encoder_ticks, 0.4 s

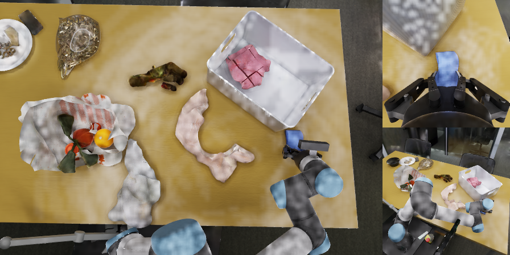R joints -238 -58 87 -132 -67 -59, 579 -485 25, 43 3 -90, 7 -100 0, 48. Camera 420 -98 1050, 17 2 -99, 16 -99 1
-656,1393,3032,549,1281,1373,48

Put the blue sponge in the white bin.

-662,1354,2996,627,1283,1366,9
